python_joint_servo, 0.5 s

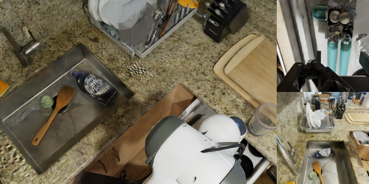R joints -27 14 -6 -151 7 164 92, 345 -236 100, -1 1 -100, 73 -68 -2, 70. Camera -13 4 1319, 43 9 -90, 19 -98 0
arm.servo_j([-0.477, 0.251, -0.099, -2.633, 0.116, 2.868, 1.611])
arm.gripper.move(0.070)

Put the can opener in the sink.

arm.servo_j([-0.541, 0.405, -0.029, -2.589, 0.145, 2.989, 1.549])
